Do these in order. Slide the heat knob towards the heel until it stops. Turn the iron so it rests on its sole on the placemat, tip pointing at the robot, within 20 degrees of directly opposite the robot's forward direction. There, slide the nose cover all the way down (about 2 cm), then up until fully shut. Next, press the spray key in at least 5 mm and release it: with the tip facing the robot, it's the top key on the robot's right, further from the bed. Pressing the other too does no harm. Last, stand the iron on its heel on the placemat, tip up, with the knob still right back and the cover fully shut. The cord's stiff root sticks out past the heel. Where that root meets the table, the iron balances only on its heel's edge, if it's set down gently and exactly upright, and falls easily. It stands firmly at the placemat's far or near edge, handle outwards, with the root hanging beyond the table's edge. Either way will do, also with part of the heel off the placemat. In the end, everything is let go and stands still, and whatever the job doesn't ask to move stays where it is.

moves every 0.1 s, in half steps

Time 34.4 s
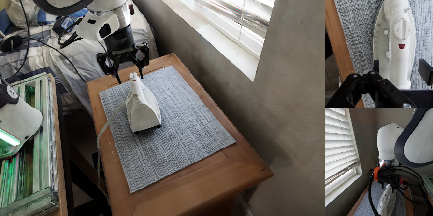C548 R463599365499600500597501525063e407439340

R503504500
R503504500
R503504500
R503504500
R503504500
R509532503
R513562507
R517574508
R519572506
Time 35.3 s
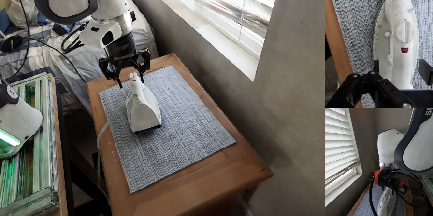C548 R462604365498600500597502525063e413441343

R517562505
R517542505500500497460
R517524505500500494460
R516510504500500494460
R513504504501500496460
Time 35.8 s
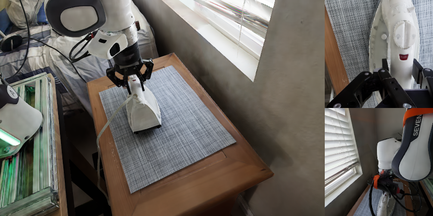C548 R464610366499600500597501525037e421445346

R504504501499502499461
R501504501499502499465
R501504501499502499465
R501504501500502500465
R501504501
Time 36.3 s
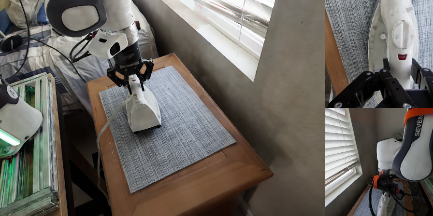C548 R464610366499600499597501525036e421445346

R501504501
R501504501
R501504501
R501476501
R501448501
R515440495500484500490
R531430490501468499490
R549430485503452497490
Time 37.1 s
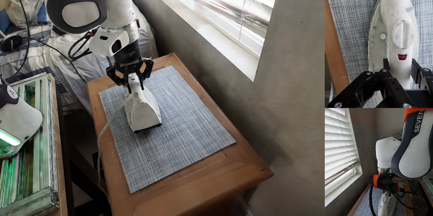C548 R465608366498600499595503532036e420444345

R560434479504446496490
R561442478503442497490
R561450478503440497490
R560456482503440497490
R560460482503440497490
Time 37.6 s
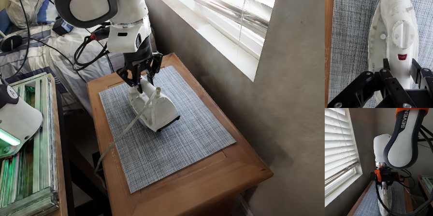C548 R474605361499600500579501561036e419444341

R562464484501440499490
R562468484501438499490
R564470483501438499490
R564470483501438499490
R566470482501438499490
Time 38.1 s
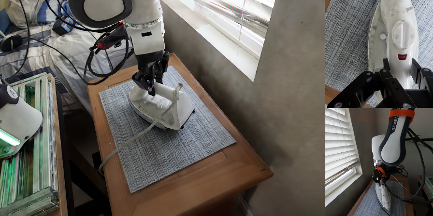C548 R482605358498600500553501585036e423445339

R567468483503438497490
R572466485503438497490
R577462487501438496490
R586456490501436493490
R597452492504434490490
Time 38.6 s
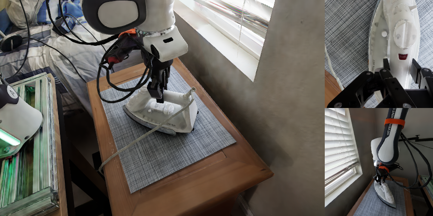C548 R486608353494600499523503597036e428448337

R604446493505432488490
R616442496507430487490
R624446498506428484490
R637450499506428481490
R637452505506442479490
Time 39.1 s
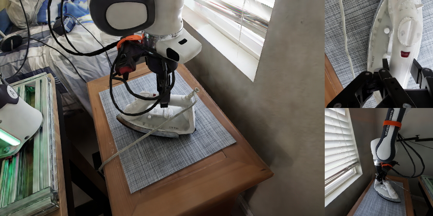C548 R487608349489599498491501600038e429449334

R635452510508458477463
R642456512508454477462
R642456514508458474462
R642456517508464474490
R639456517509472473490
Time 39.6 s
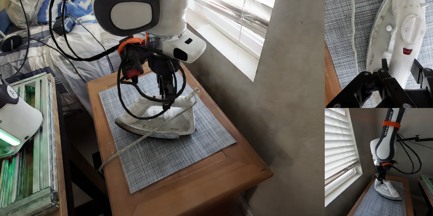C548 R487608348487599497479500598040e430449333

R638456519509474473490
R639456520509476473490
R639456520509478473490
R639456520509478473490
R638456522509478473490
R638456522509478473490
R638456522509478473490
R638456522507478471490
R638456522507478471490
R638454522507478471490
